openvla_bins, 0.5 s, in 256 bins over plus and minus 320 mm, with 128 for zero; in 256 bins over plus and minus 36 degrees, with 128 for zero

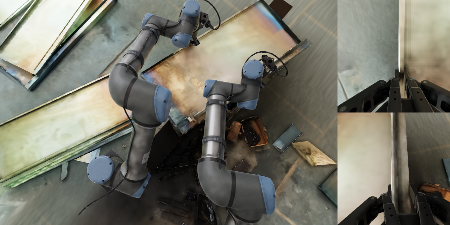R 429 -168 1263, 34 0 94, 58 79 -21, 38. L 117 -378 1373, 7 21 98, 57 79 -21, 11. Camera 1511, 0 -26 -97

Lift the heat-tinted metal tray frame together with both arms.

121 137 126 130 131 138 0 125 131 127 128 131 138 0
